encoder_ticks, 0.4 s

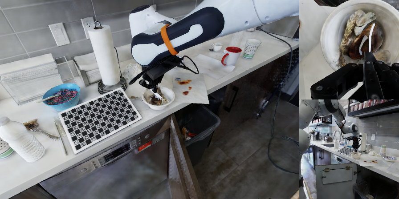R joints 29 35 -12 -83 -1 117 13, 675 214 85, 1 -13 -99, -10 99 -13, 2. Camera 178 514 530, 66 -36 -65, -52 -86 -5
2383,2452,1907,1100,2041,3385,2198,2

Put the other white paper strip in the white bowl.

2385,2442,1907,1086,2039,3387,2197,0
